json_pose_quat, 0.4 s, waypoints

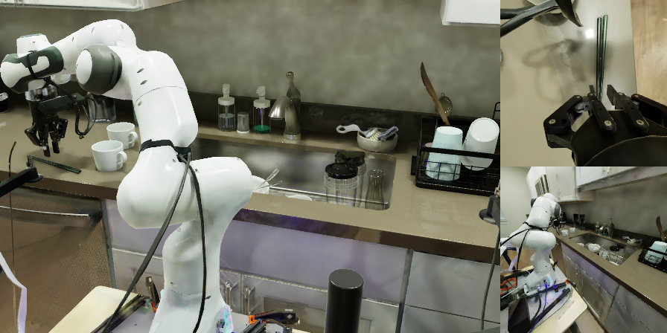R 390 642 44, 0 -1 -100, -97 24 0, 29. Camera -741 -364 604, 87 28 -40, 31 -95 0
{"arm": {"position": [0.390, 0.642, 0.044], "rotation": [0.002, 0.616, -0.788, 0.003], "gripper": 0.029}}

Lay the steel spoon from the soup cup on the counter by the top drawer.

{"arm": {"position": [0.397, 0.546, 0.111], "rotation": [0.057, 0.603, -0.795, 0.037], "gripper": 0.039}}
